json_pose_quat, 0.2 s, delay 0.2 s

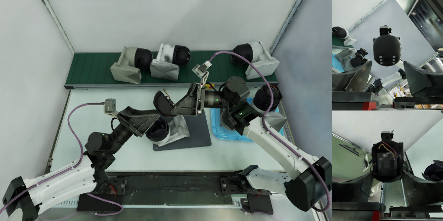R 178 -4 364, 4 100 4, 60 1 -80, 73. L 165 60 355, 57 -68 46, -63 0 78, 86. Camera -175 8 951, 51 2 -86, 1 -100 -2
{"right": {"position": [0.178, -0.004, 0.364], "rotation": [0.681, -0.661, -0.204, -0.241], "gripper": 0.073}, "left": {"position": [0.165, 0.060, 0.355], "rotation": [0.706, 0.516, 0.050, 0.482], "gripper": 0.086}}

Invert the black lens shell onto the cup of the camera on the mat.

{"right": {"gripper": 0.033}, "left": {"position": [0.168, 0.050, 0.358], "rotation": [0.709, 0.521, 0.041, 0.474]}}
